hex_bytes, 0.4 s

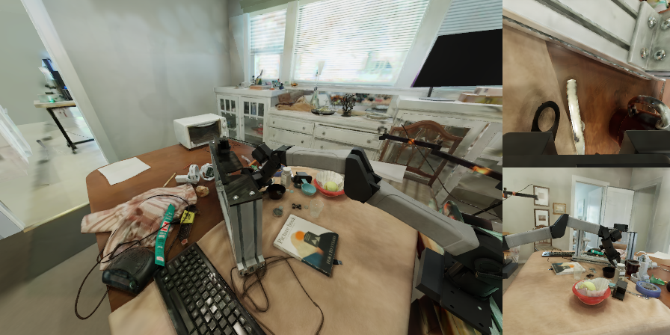R 36 476 625, -45 85 27, -51 -49 71, 20. Camera 516, -1 51 86, 100 1 0

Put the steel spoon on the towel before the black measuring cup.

7DD79388382C804802B9E
